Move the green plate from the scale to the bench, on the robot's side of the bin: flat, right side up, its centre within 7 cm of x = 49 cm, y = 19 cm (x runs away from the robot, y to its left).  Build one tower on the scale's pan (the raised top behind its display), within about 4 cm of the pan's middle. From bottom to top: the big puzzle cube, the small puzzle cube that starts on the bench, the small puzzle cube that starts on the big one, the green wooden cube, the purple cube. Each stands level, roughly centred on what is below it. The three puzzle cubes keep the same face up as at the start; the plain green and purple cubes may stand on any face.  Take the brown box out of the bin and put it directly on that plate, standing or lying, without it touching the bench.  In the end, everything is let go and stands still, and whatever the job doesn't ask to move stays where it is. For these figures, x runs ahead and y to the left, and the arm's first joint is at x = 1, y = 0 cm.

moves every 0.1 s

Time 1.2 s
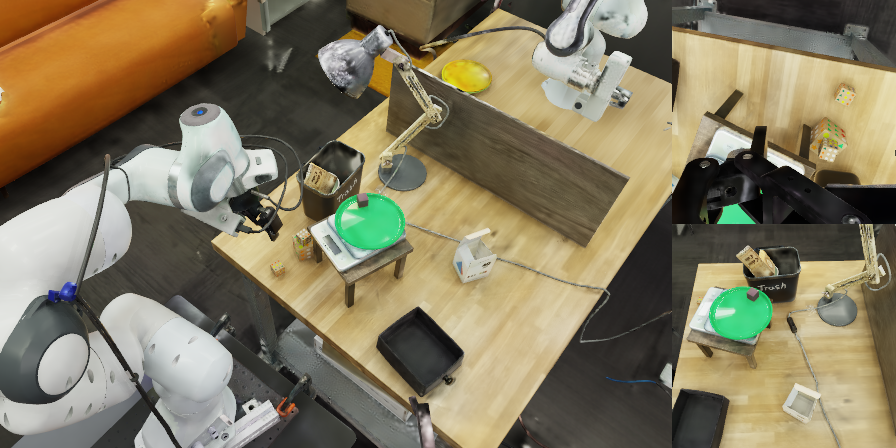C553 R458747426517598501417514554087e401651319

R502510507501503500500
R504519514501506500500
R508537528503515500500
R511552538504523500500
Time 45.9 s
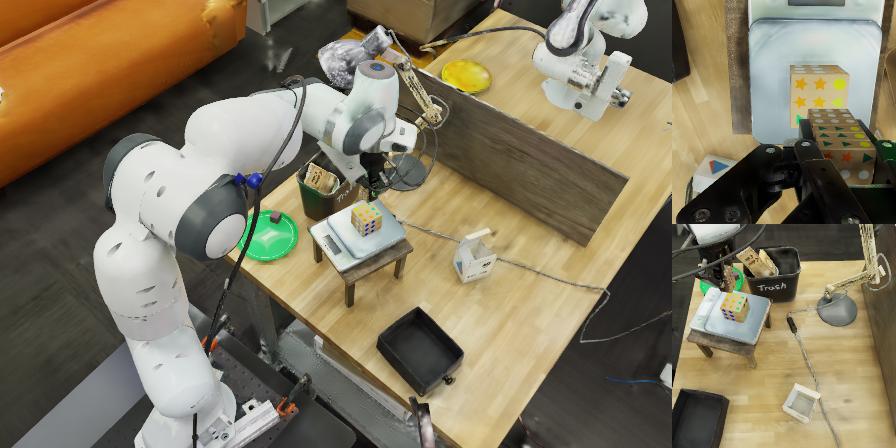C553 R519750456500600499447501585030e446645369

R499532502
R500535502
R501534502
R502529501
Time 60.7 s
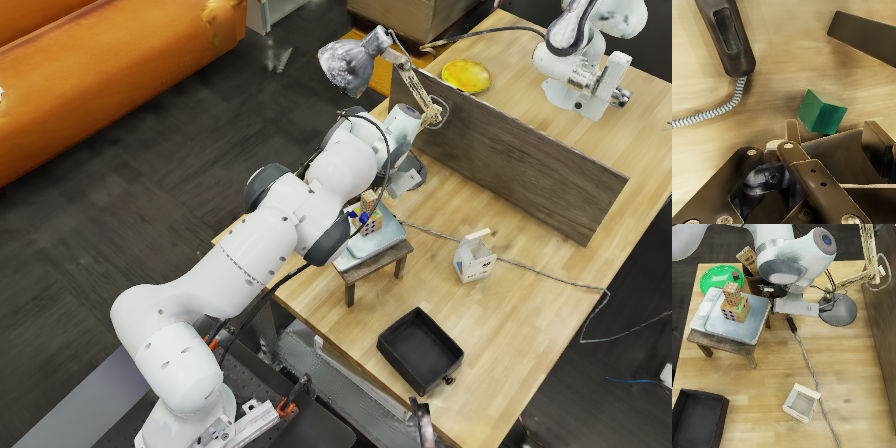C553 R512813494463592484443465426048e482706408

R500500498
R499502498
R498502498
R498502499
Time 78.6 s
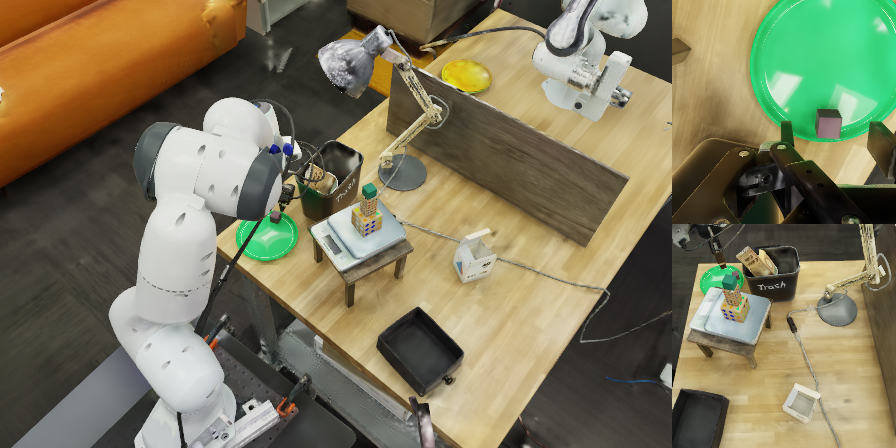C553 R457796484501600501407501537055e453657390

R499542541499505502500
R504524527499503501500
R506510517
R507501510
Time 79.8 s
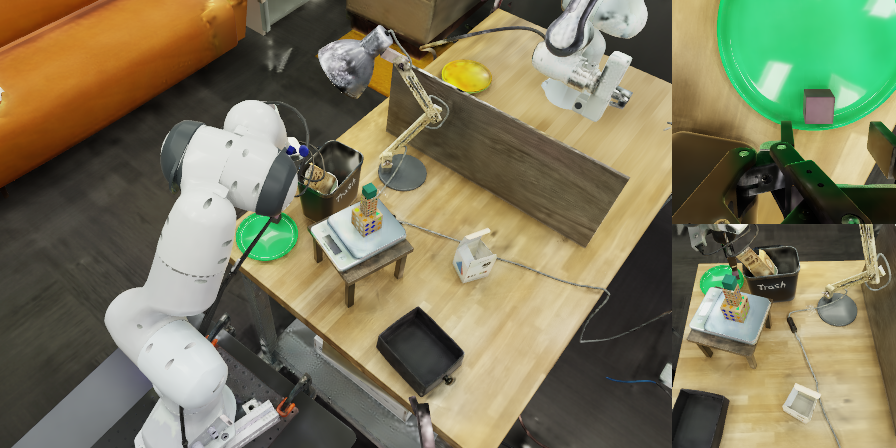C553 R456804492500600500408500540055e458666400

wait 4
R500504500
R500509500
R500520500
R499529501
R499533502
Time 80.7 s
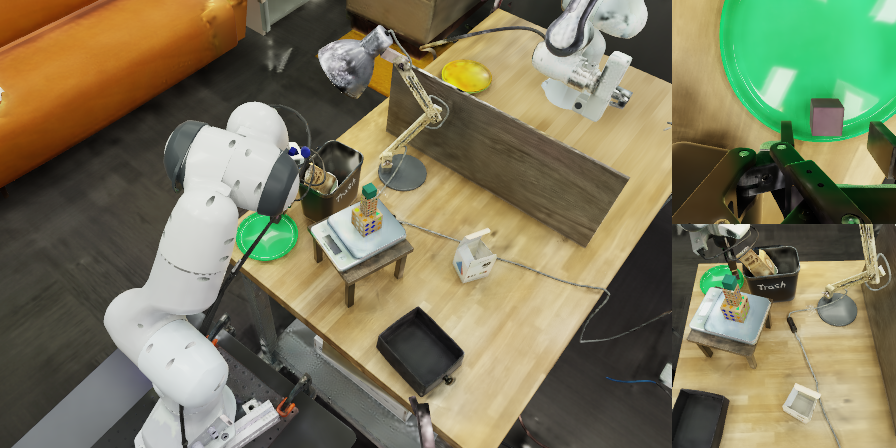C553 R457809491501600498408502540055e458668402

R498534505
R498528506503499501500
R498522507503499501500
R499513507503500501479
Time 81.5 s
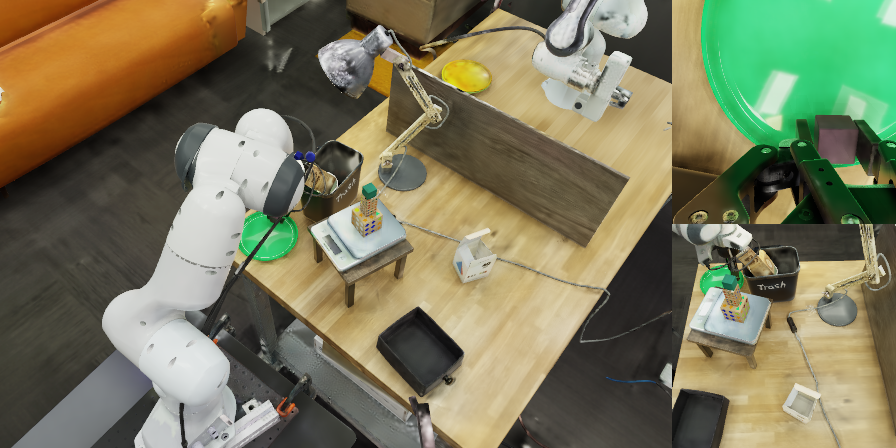C553 R457819491500600498408501539034e460674407

R499499504
R499500502
hold
hold
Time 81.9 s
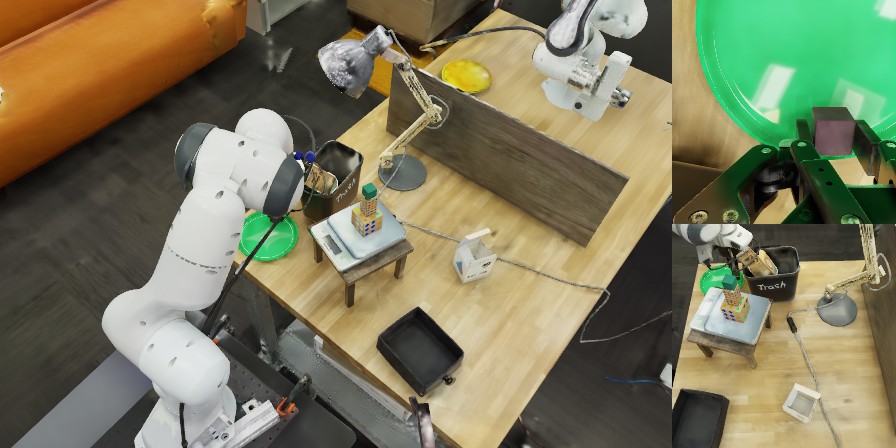C553 R457819493500600500408500540034e460674407

R498500498
R499500498
R499500498500500500466
R500500499500500500466
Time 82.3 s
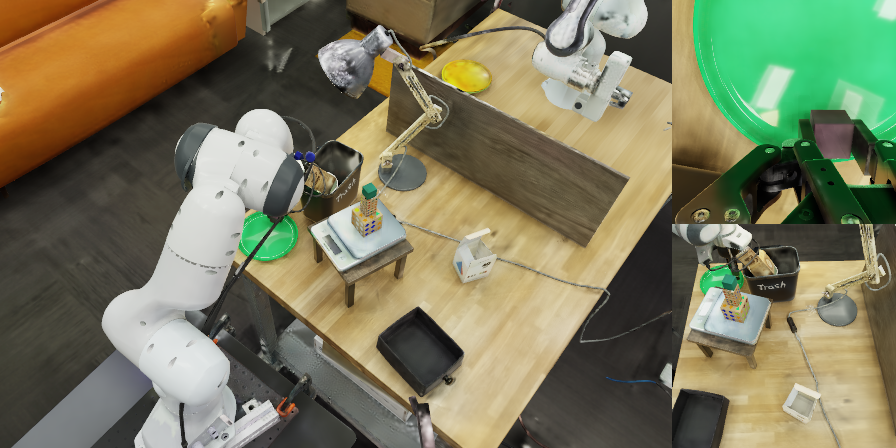C553 R456819492500600500408500539028e460674407

R500500499500500500470
R500500499500500500475
R500488499500500500475
R500477499500500500475
R501458491500503500490
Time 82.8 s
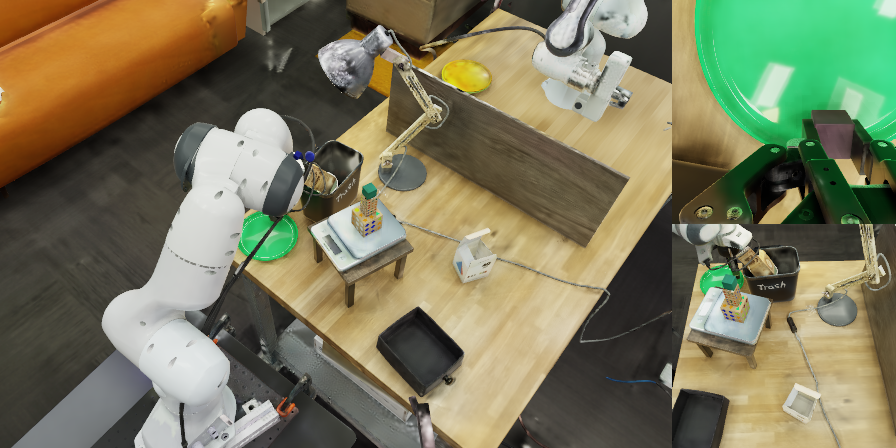C553 R457817493501600501408500540025e459673406

R501441483499506501490
R506427467498513501490
R512420455497517501490
R522418449497521501490
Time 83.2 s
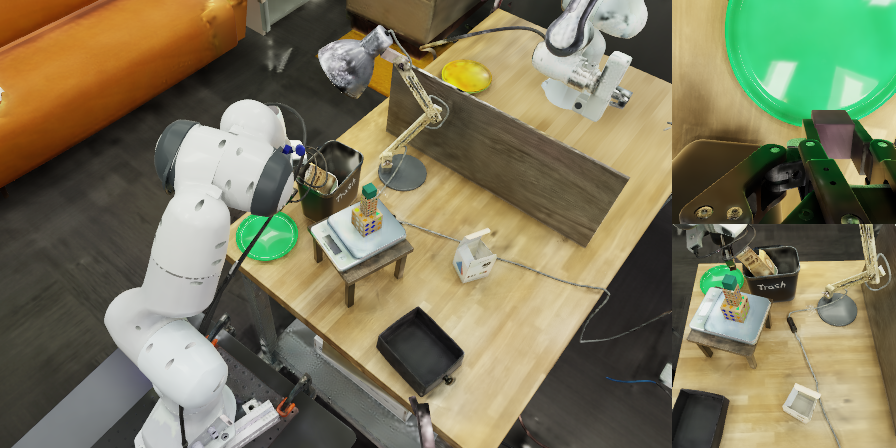C553 R460800489500600502414499551025e455662396

R529419447497523501490
R535422450497523501490
R538426454498522501490
R540429459498519501490
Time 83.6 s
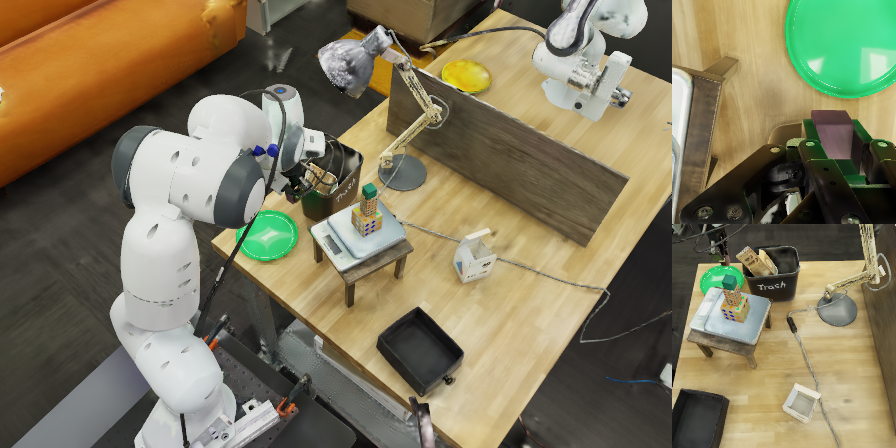C553 R474778478502600502430500571025e446649380

R541432462498516502490
R543434465498512503490
R545435468499510503490
R547436472499507504490
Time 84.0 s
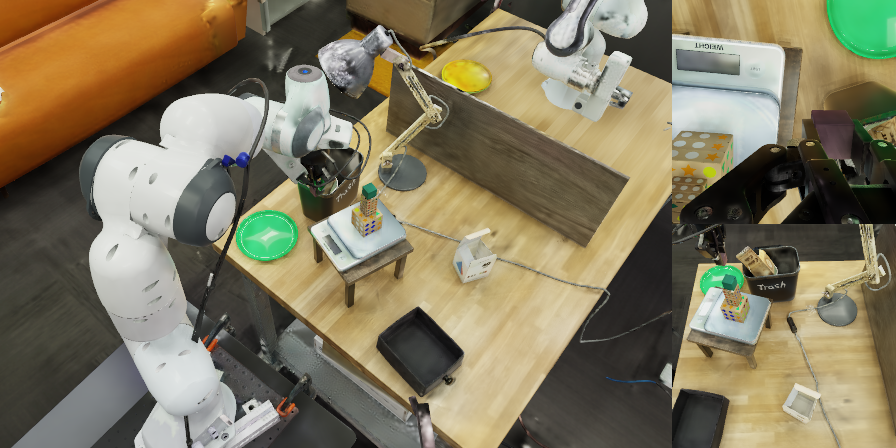C553 R488761470504600501441502581025e440645371

R547437475499506504490
R548438476500504505490
R548439478500502505490
R545443480500501506490
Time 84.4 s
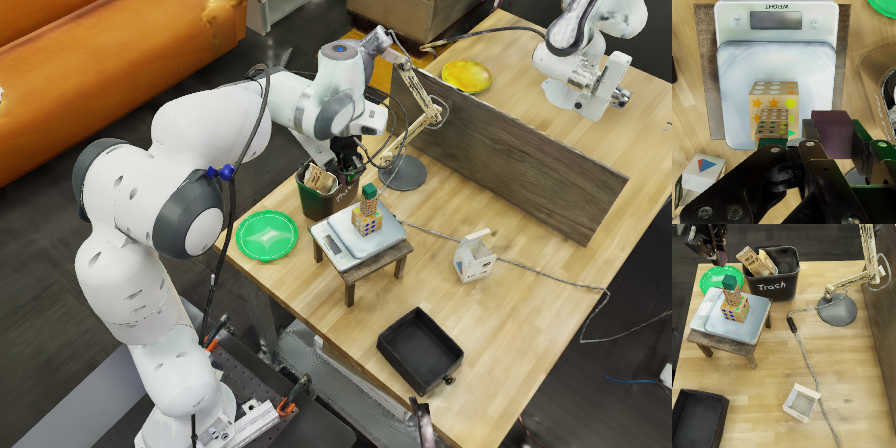C553 R508741461505600500449503586025e438643366

R542448483500500506490
R530459489501499506490
R521470494501497506490
R508484501501496506490
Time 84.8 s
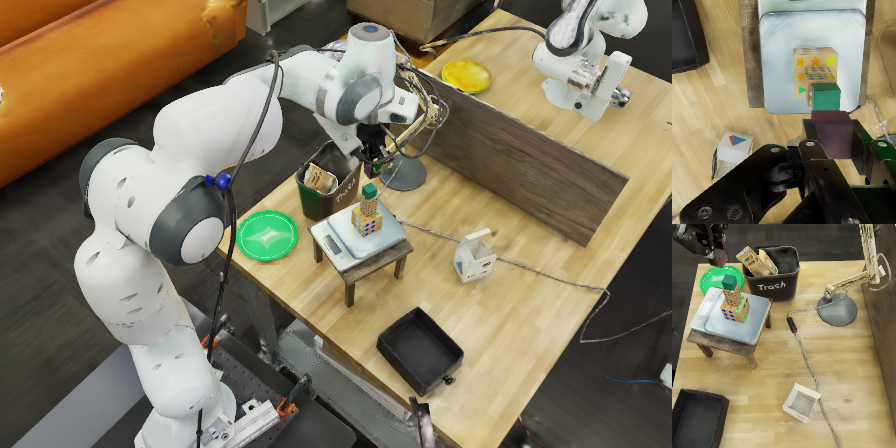C553 R520729456506600500452503588025e439643365

R500493505501496507490
R495498506501496507490
R494499506500496507490
R494498506501496506490
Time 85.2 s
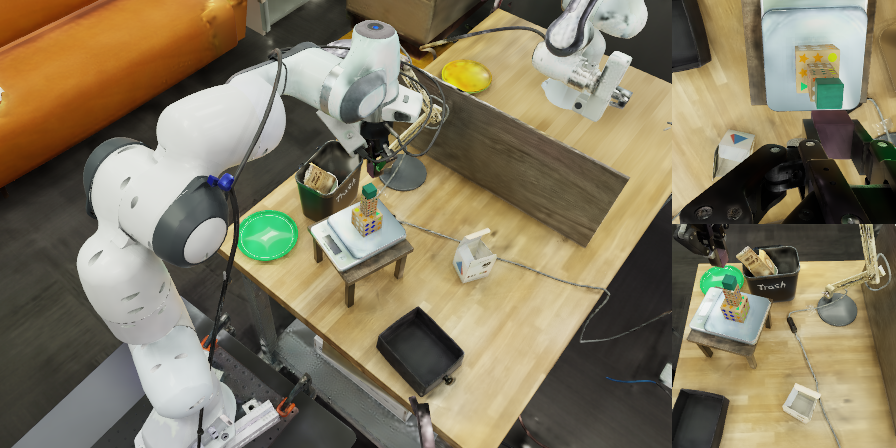C553 R521728456505600499452503588025e440643366

R494498506501496506490
R495498505501497505490
R497499503500498503490
R499499502
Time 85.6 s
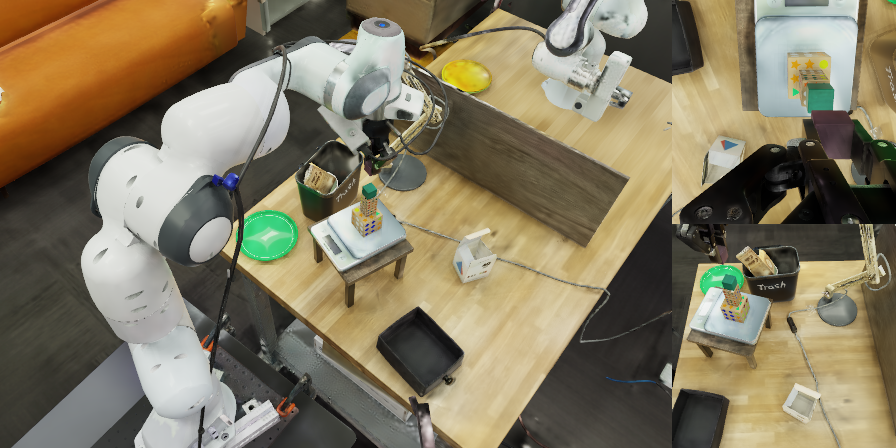C553 R520728457500600500449500586025e441644366

hold
hold
hold
hold
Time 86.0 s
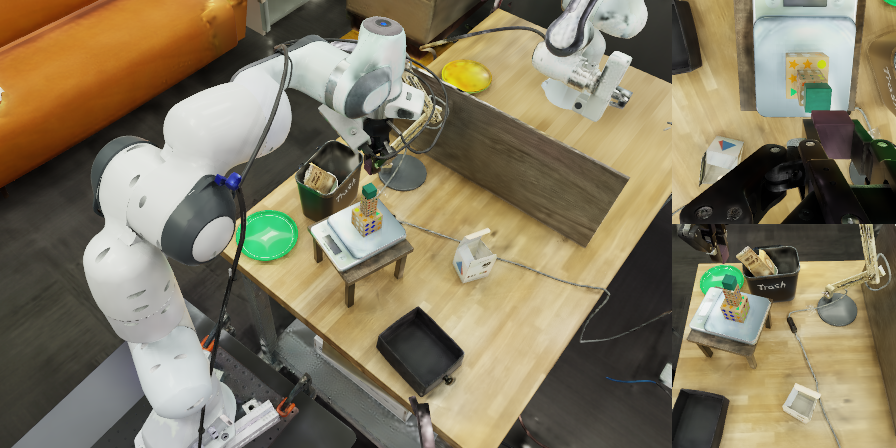C553 R520728457500600500449500586025e442644367

hold
R499506499
R499512500500499500490
R499523501
R499532502
R500535502
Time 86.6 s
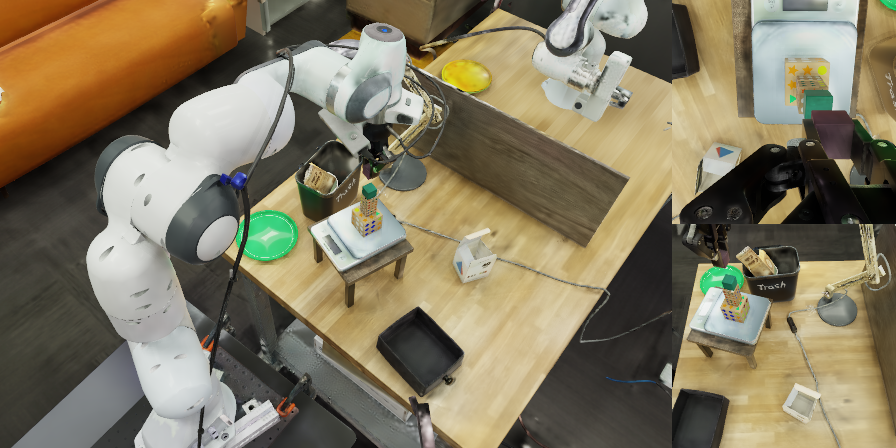C553 R519732457498600499448500586025e443644368

R501534502
R502529501501499497490
R502524500501499497490
R502515500501499497490
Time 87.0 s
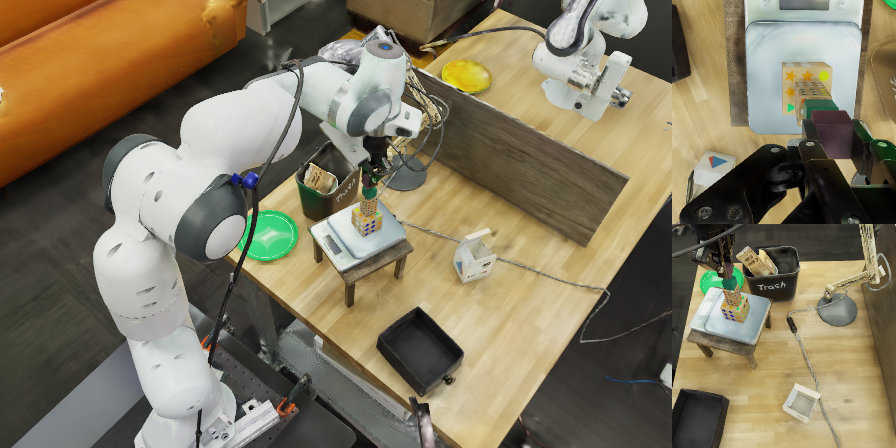C553 R519740458497600499448499585025e445645369

R502509500501499496490
R502505500501499496490
R502504499501499496490
R502503499500499496490
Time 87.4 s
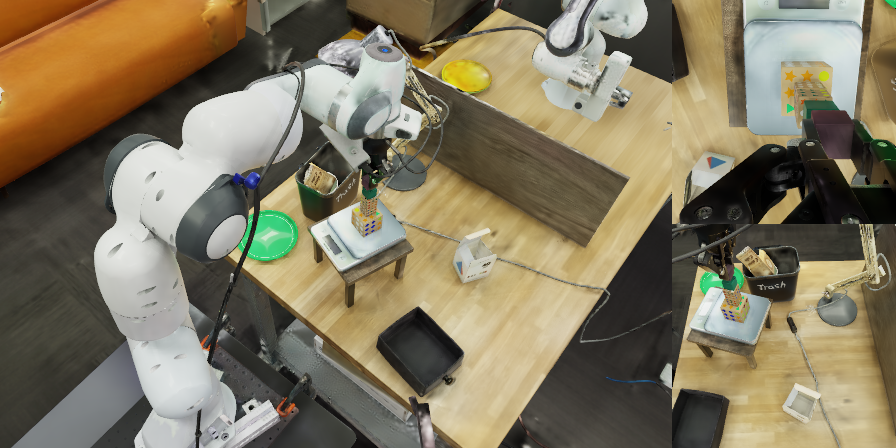C553 R519741458497600500448499585025e446645369

R502503499500499497490
R501503498500499497490
R501501497
R500499497499500498530
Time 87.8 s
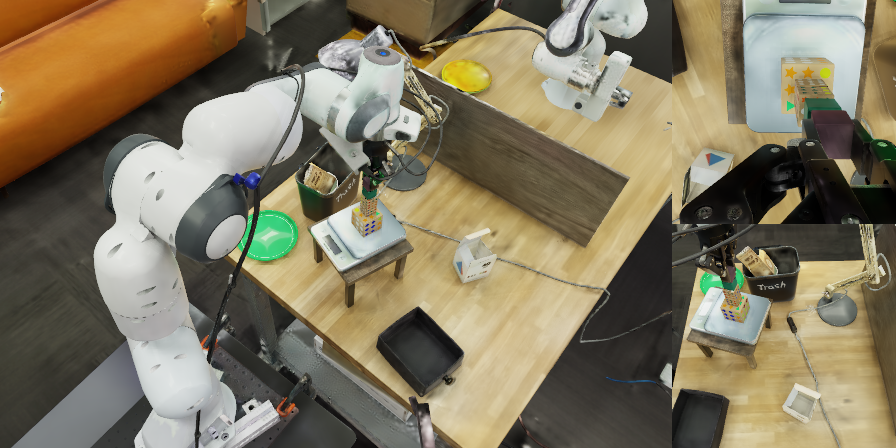C553 R519743458498600501448499585025e446645369

R499497497499500498530
R499487499500500499530
R500477499500500500521
R498468500500500499512
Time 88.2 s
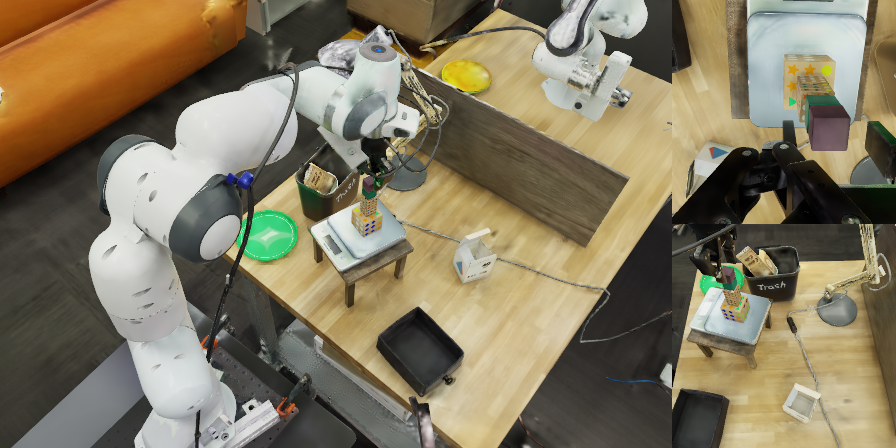C553 R519739458501600501447500585054e443644368

R496462501
R488470507499496496500
R481480513498492492500
R470497521498486484500
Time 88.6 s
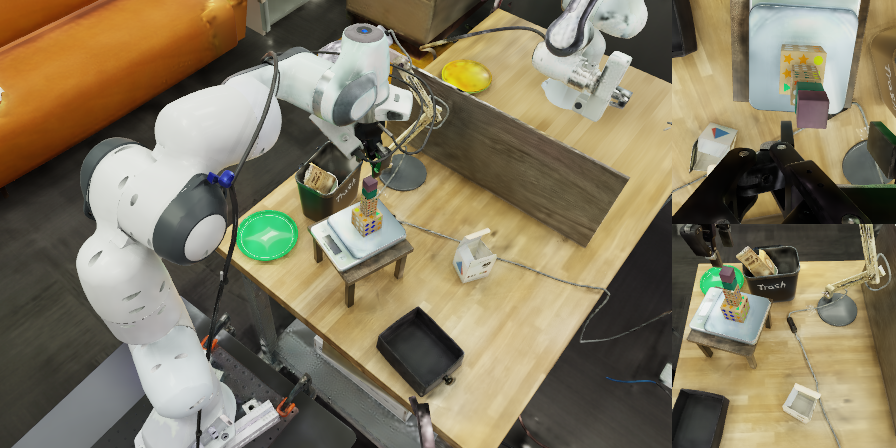C553 R517731461508600502442504582055e438643366

R463510527499482478500
R456524531502481473500
R452531531504482471500
R450539531507484473495
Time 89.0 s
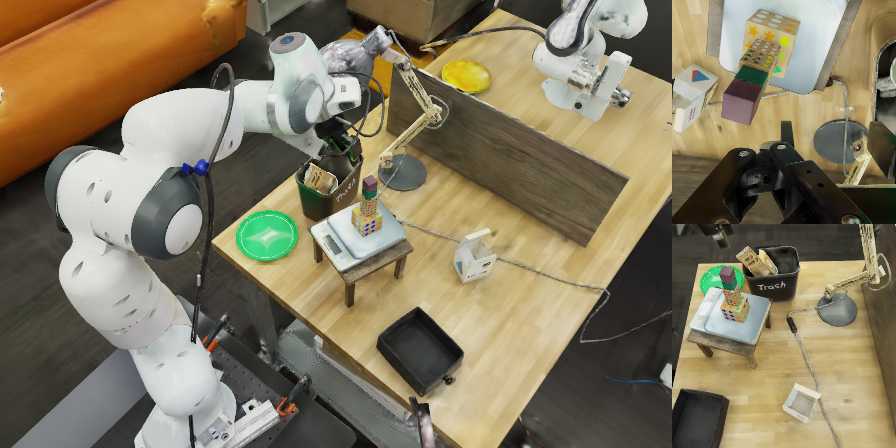C553 R506735471531595507430518569055e430642364

R449544532508486476495
R450548534508490482493
R452551537508494487500
R458549540507497493500
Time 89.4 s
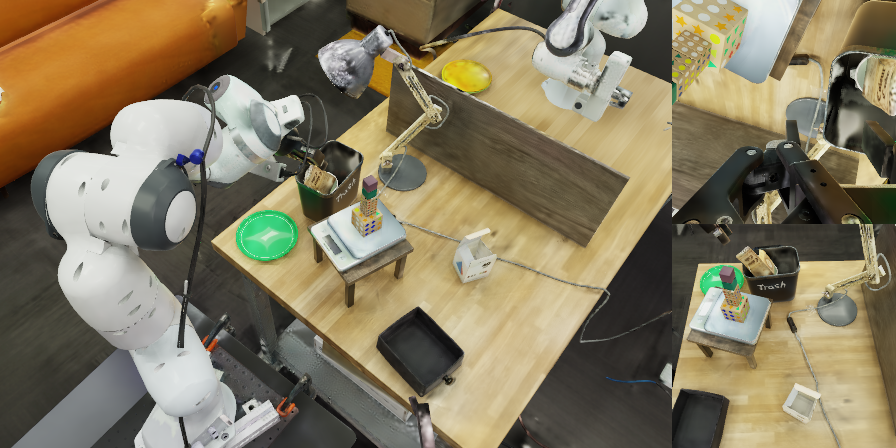C553 R488749479552583520426532559048e427642365

R464547542506499497500
R475537538505501500500
R484527534504503501500
R496515526503504501500
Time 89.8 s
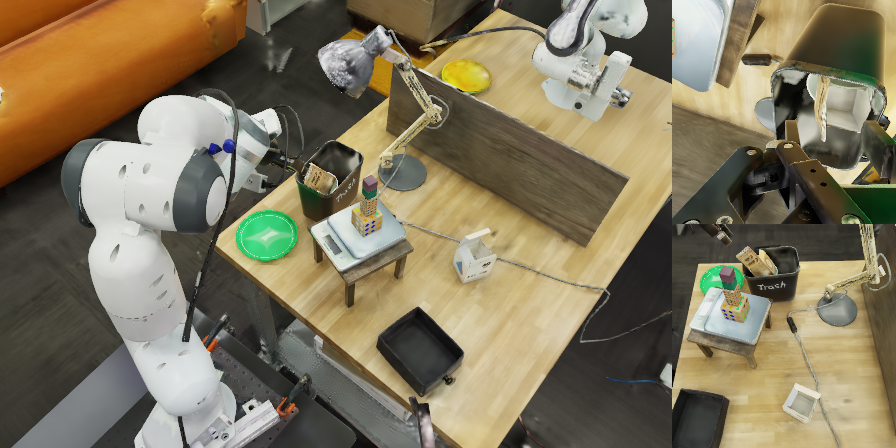C553 R476762486553580527424532556048e435644373

R502506519502504501500
R506500514502505500500
R508498511501505499500
R507497509501505499500
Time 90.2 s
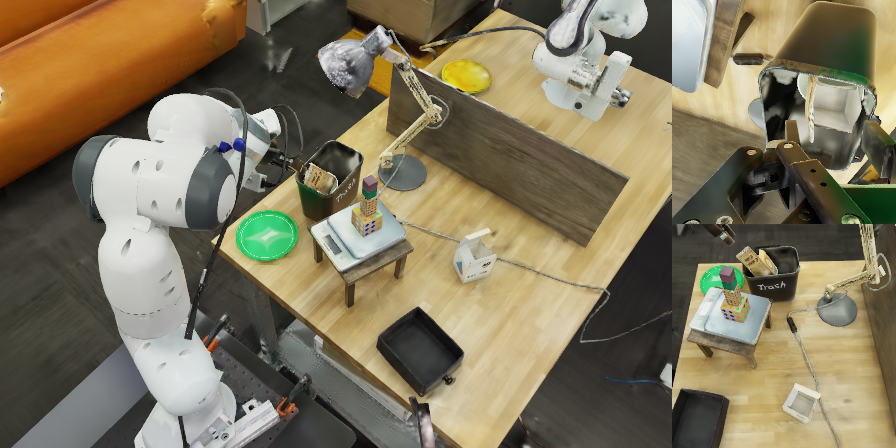C553 R475764489553580527424531557048e438646375

R506498509501505499500
R505499508501504500500
R503500506
R502501503
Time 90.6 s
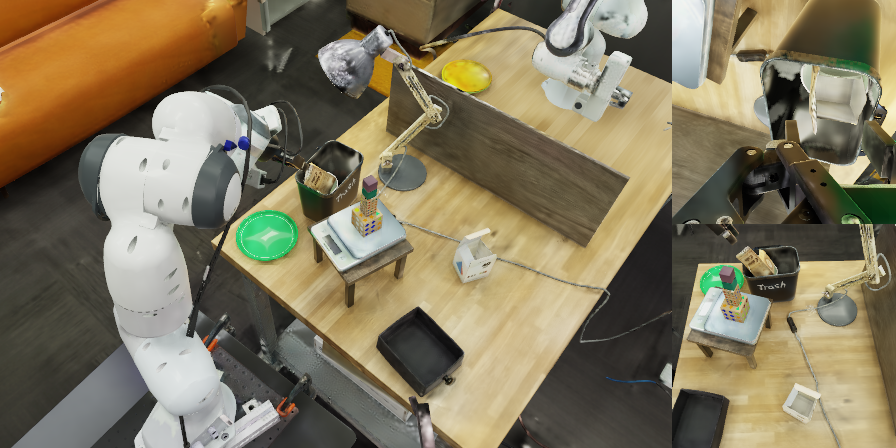C553 R477763491554580526426531560048e440646377

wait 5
R500499498
R500499498
R500499498
R500499498
R500499498
R503503500
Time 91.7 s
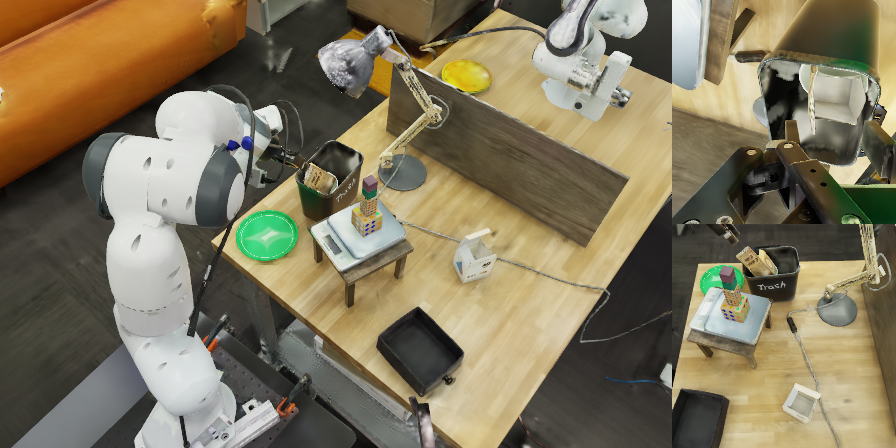C553 R477764491554580526426531560048e441647377

R506508501
R512518504
R518528506
R523538510
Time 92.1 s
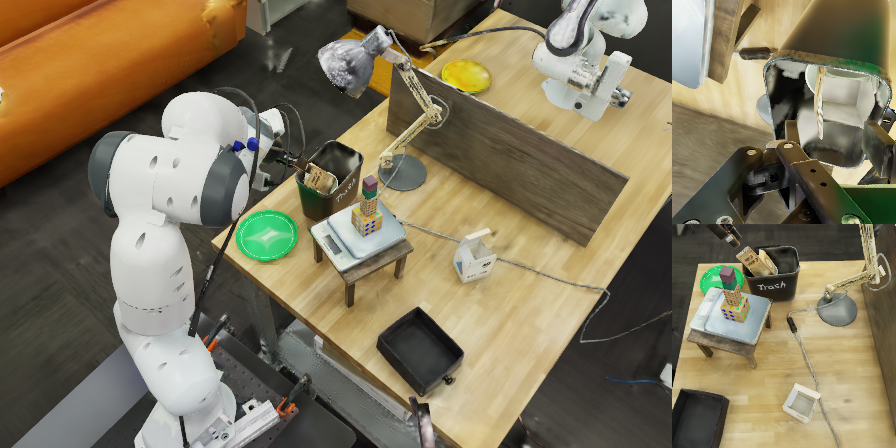C553 R479765491556579526427532560048e442647378

R527543514
R525543517500500503500
R522540518
R516533516
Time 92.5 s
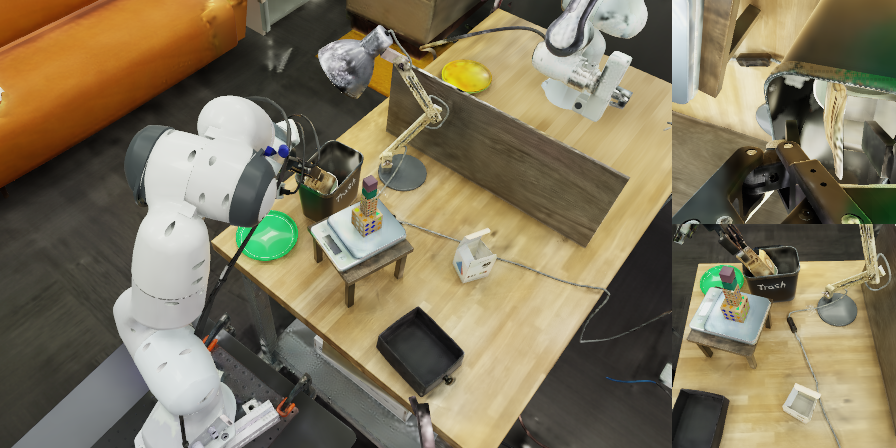C553 R487776494555579526426532560048e452653385

R512526514
R507518511500500502462
R504511509500500501462
R502507506500500501466
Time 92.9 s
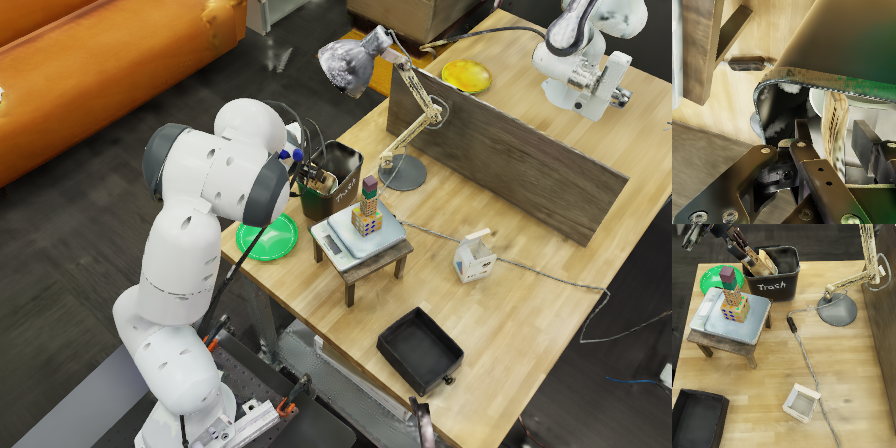C553 R489780496554580526426531560030e456656388

R502505505500500500476
R502505504500500500486
R502505503
R502506502
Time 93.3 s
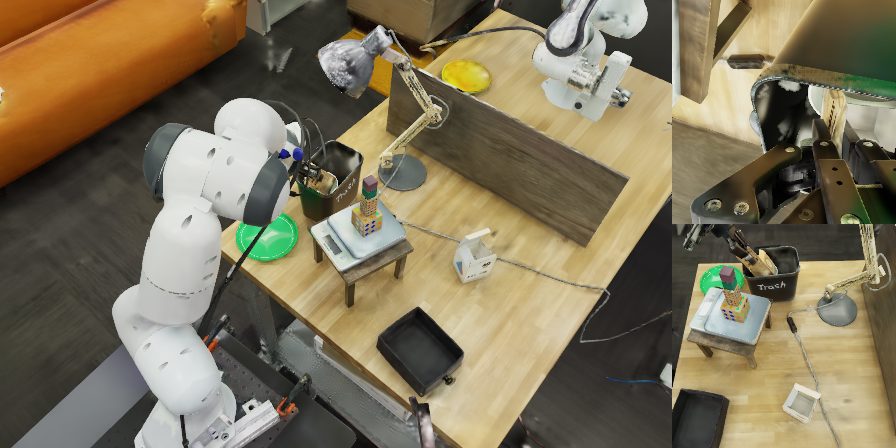C553 R489781496555580526426531560010e456656388

R501505502
R501503502
hold
hold
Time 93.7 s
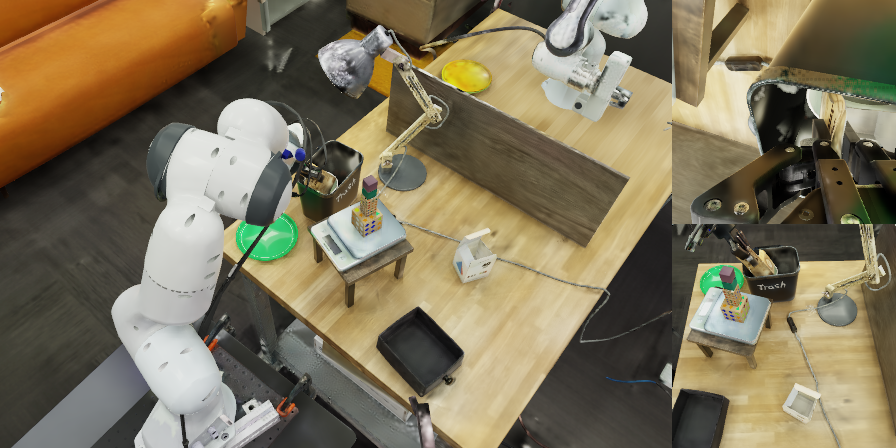C553 R489782497554580526426531560010e456657389

hold
hold
R500499499500500500489
R500500499500500500489
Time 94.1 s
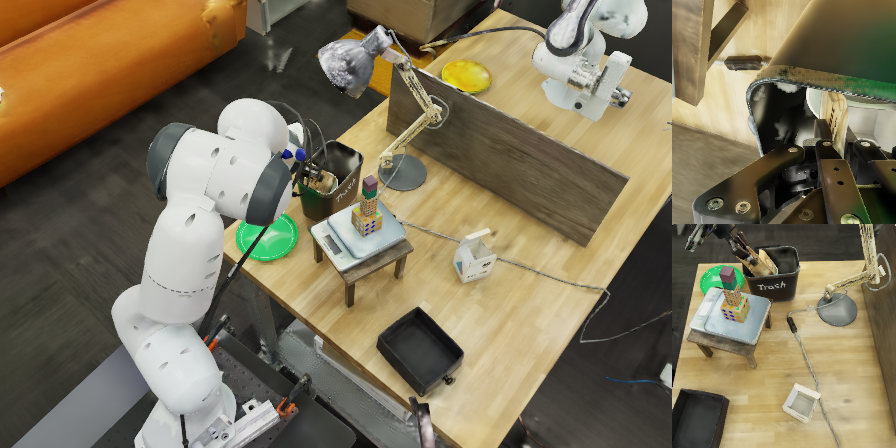C553 R489782497554580526426531560005e456657389

R500500499500500500492
hold
R495492496
R491485494
R490475494
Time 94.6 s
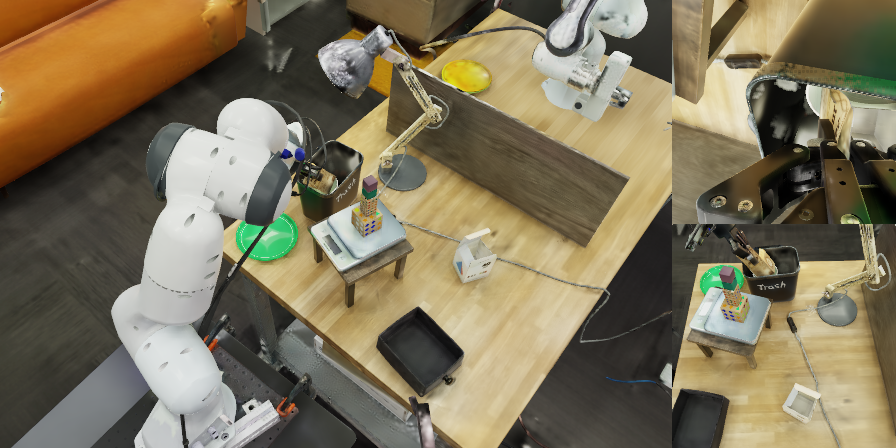C553 R489781498554580526426531560002e456657389

R490468492
R491463491
R493462489
R495457488
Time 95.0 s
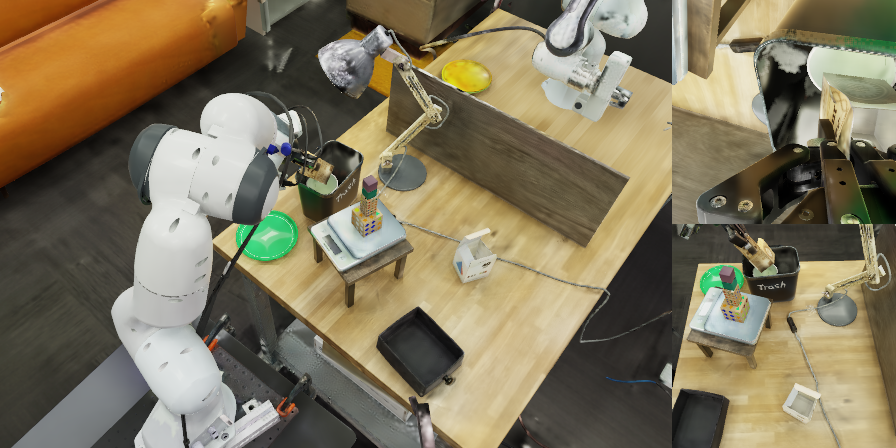C553 R487771499555579527427530561002e451653385

R496453487
R496450487
R496449486
R488461481496497504497
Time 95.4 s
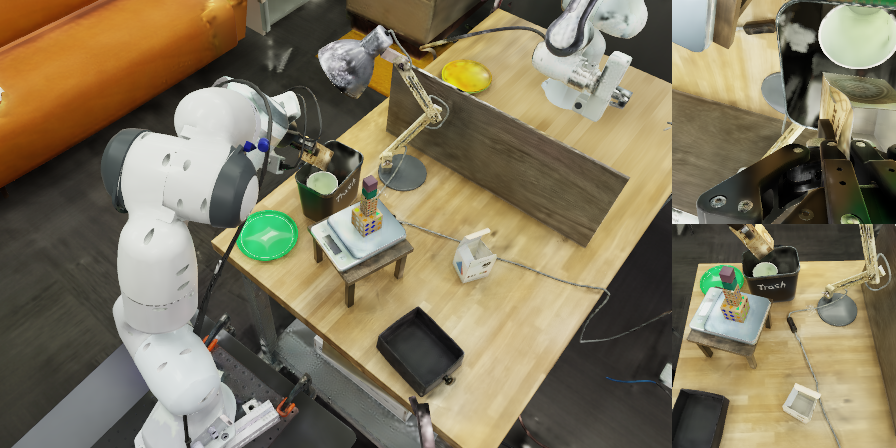C553 R487759499555579527427530561002e445649380

R480474476494496507497
R465494466490493513497
R454508459488491517497
R447524455485489522497
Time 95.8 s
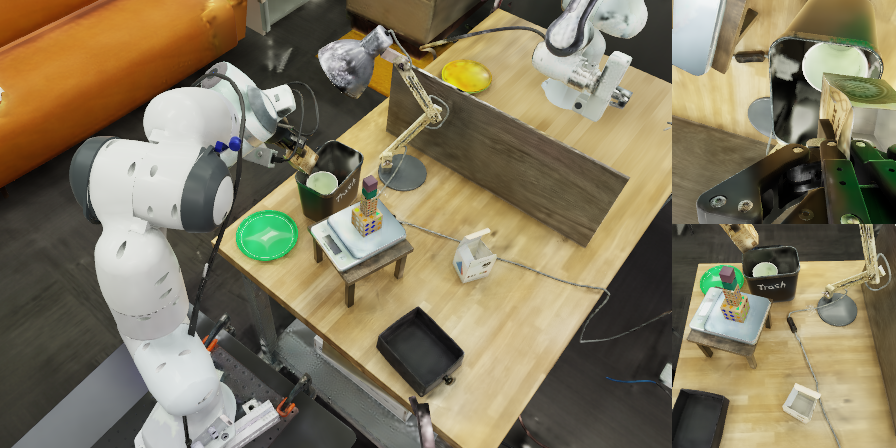C553 R477755491542588520420526555002e437645374

R444534453483488526497
R449548458483489525497
R455559463484491523497
R464571473487493519497
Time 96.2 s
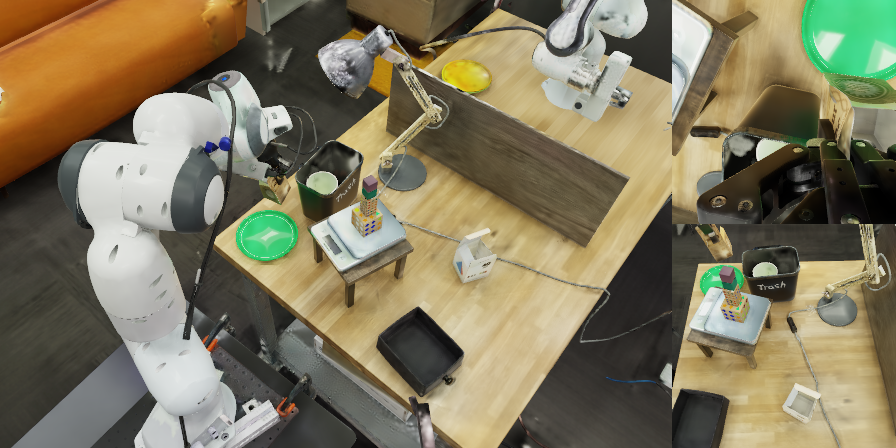C553 R463768479521598507412516544002e436645374

R469580482489495517497
R478580491493496514497
R486577499496497510497
R493563504499499507497
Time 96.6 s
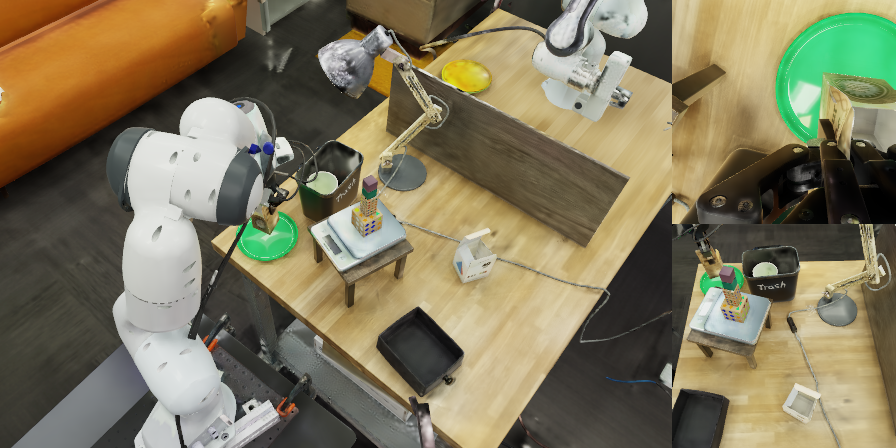C553 R457790473510599498408510539002e447651383

R496550507500500505497
R498536509
R499526510
R499515509
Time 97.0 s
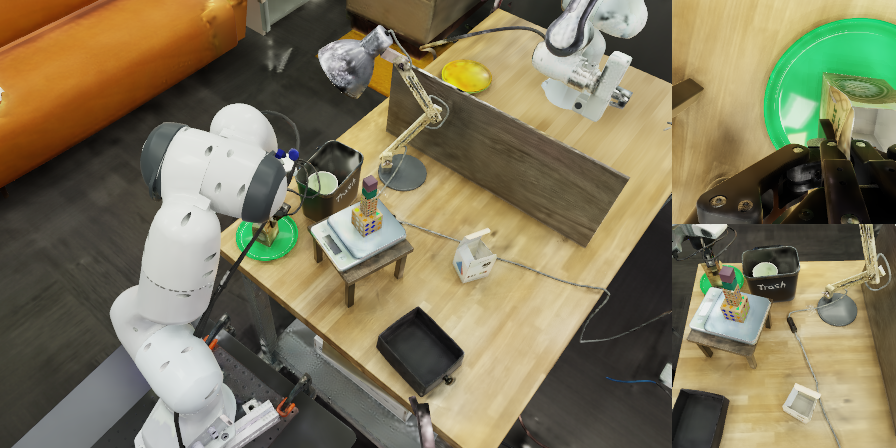C553 R457802473507600497408508538002e454657390

R499507508
R500502507
R500499507
R500499506
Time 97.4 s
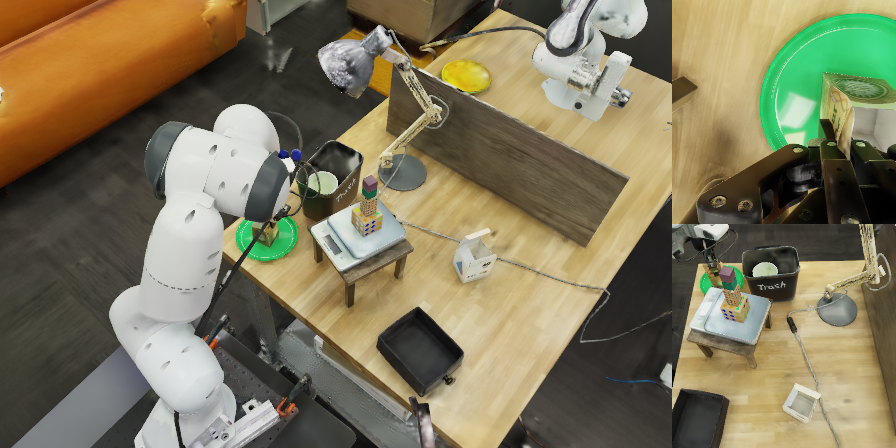C553 R457803474507600497408507538002e455658391

R500500504
R500501502
hold
hold
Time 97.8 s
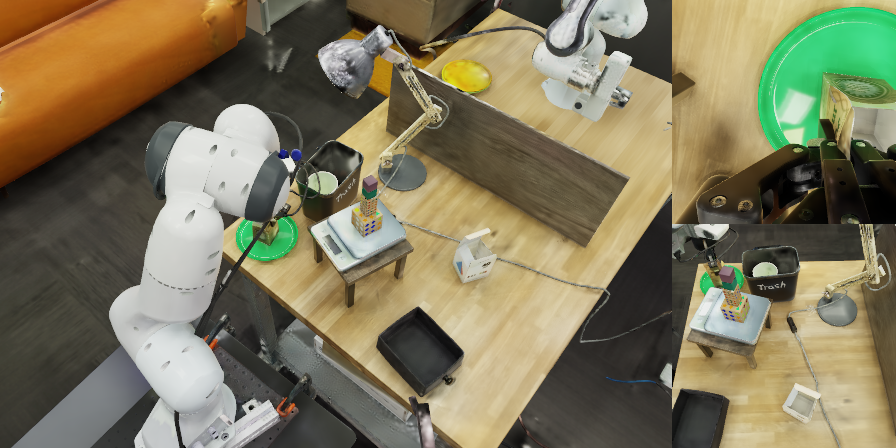C553 R457803475506600498408507539002e455658391

hold
hold
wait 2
R500499500500500499536
R500499500500500499535
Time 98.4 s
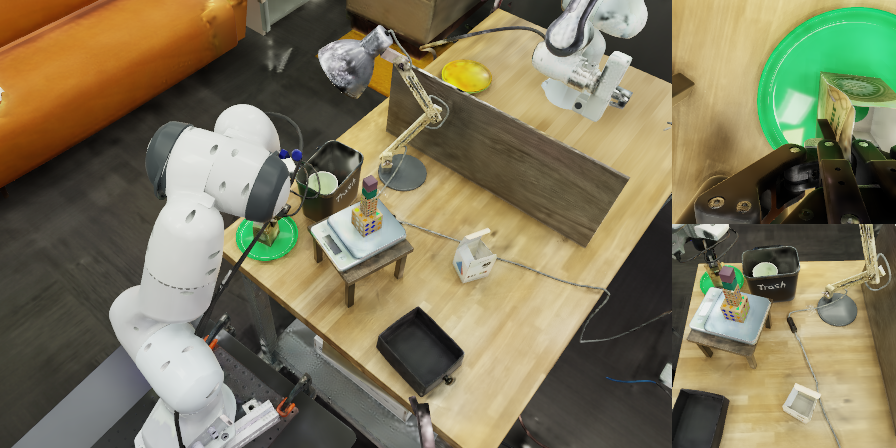C553 R456804475506600498408507539010e455658391

R499490500500500500532
R499482500500500500523
R498465500500500500514
R496449498
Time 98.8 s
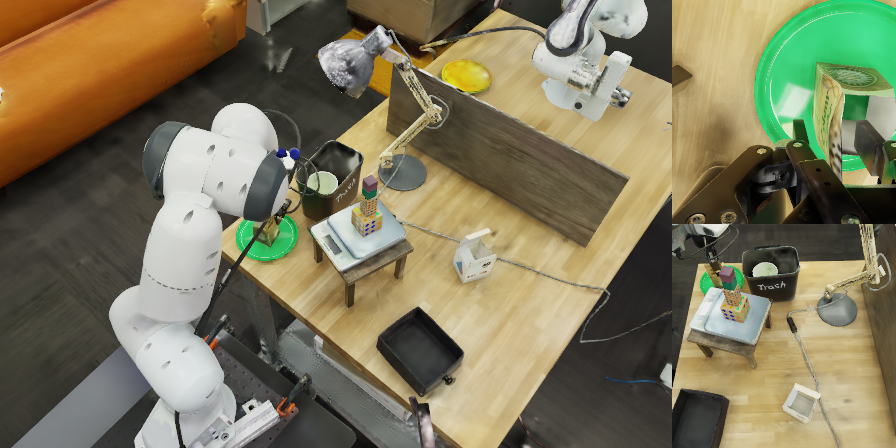C553 R456800477506600500408506540038e454657390

R496439494
R498436490497499499500
R498447487497498499500
R498460485497498500500
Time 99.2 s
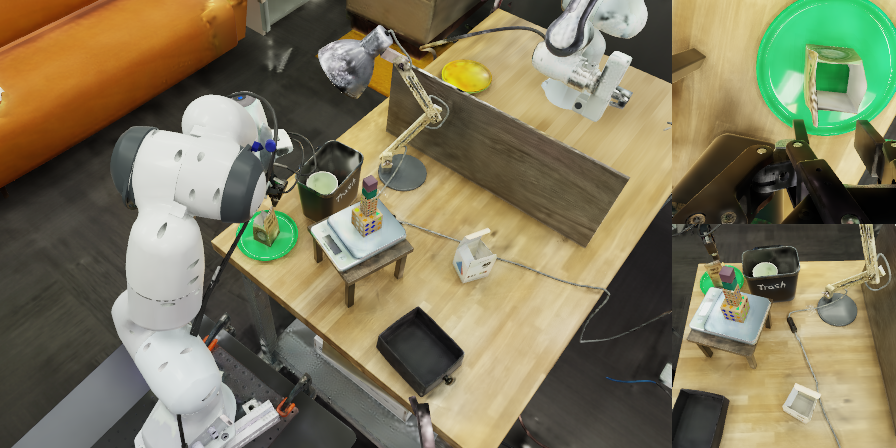C553 R455784480507600501409506540038e447651383

R498477484497498501500
R498489483496498501500
R498497483496499502500
R498499484497499502500
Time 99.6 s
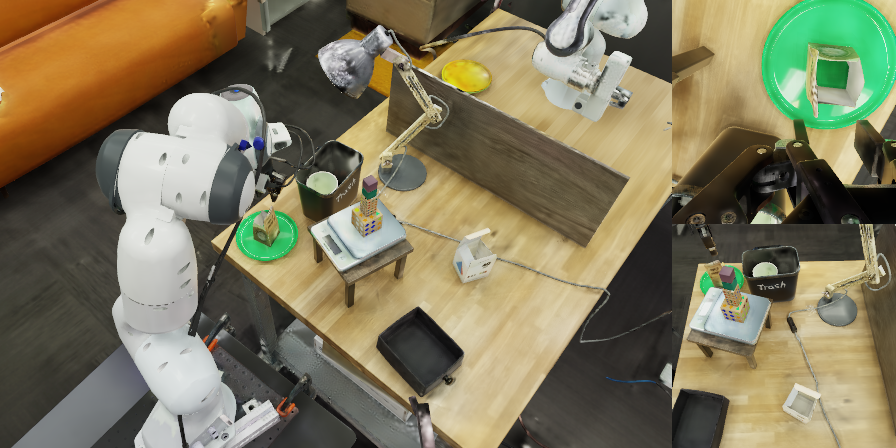C553 R455780479508600501409507540038e444649380

R497499486497499502500
R497498487497499502500
R498497489497499501500
R499496492
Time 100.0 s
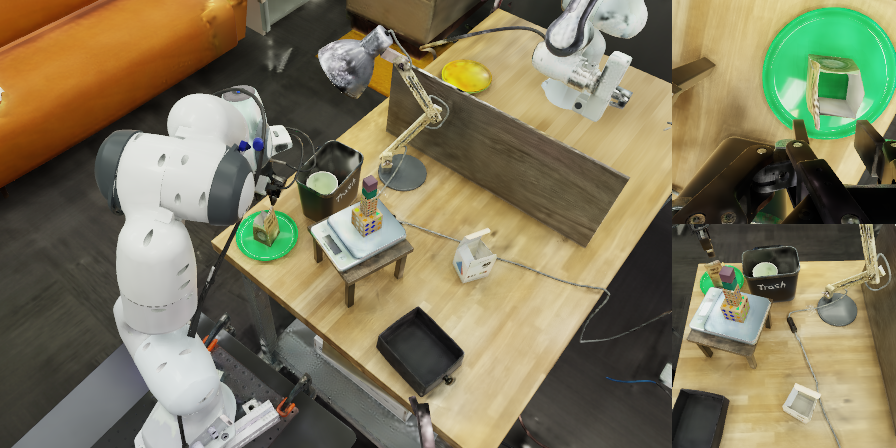C553 R455780476507600499408507540038e443648380

R500497496
R500498498
hold
hold
